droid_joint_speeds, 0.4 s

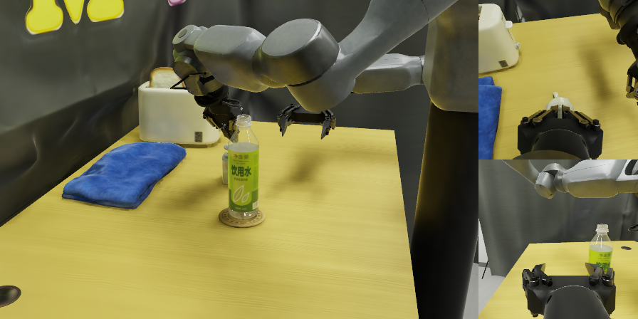R joints 107 -66 -154 99 11 2 -79, 306 2 157, 2 98 -21, 100 -2 0, 83. L joints 9 -70 36 -71 -3 22 66, 475 -83 105, -12 -58 -80, -98 22 -1, 9. Camera 194 1084 513, 21 -91 -36, -97 -23 0

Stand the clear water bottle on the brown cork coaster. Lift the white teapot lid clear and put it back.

[0.00, 0.07, -0.05, 0.00, 0.06, 0.02, 0.06, 0.06, 0.01, 0.00, 0.00, 0.01, 0.01, -0.01, 0.00, 1.00]
